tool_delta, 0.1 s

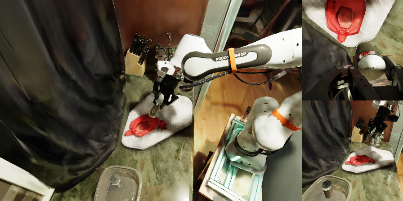R 35 639 500, -39 87 -29, 67 6 -74, 44. Camera 880, 0 78 63, 100 0 0

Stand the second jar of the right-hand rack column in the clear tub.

R423520553492519494460
